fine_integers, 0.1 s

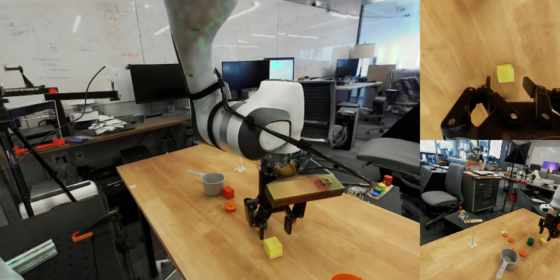R 530 -85 58, 0 -1 -100, -93 36 -1, 66. Camera 207 -354 425, 49 82 -31, 85 -53 -5
53046,-8527,5839,-17706,25944,-120,6611

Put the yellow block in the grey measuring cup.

52965,-8791,4684,-19010,25017,0,6545
